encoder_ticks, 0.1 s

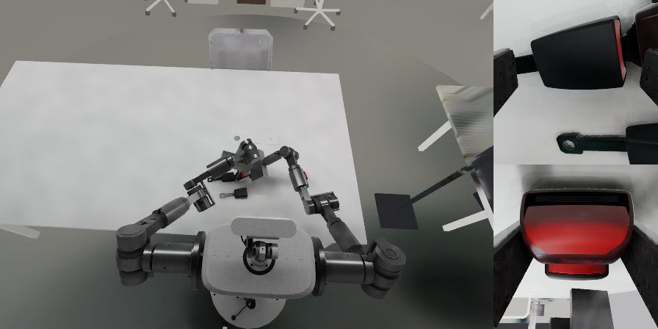R joints 150 -104 -95 -24 43 83 89, 529 88 27, -13 71 -69, -98 -19 -1, 50. L joints -133 -109 145 -65 -17 118 -52, 521 146 70, -1 27 -96, -10 -96 -27, 71. Camera -109 40 1359, 47 1 -88, 5 -100 1
3755,860,967,1778,2541,2992,3058,50,539,804,3700,1304,1850,3386,1461,71

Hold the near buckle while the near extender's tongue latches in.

3756,859,968,1776,2540,2989,3064,38,528,797,3700,1337,1843,3379,1398,70
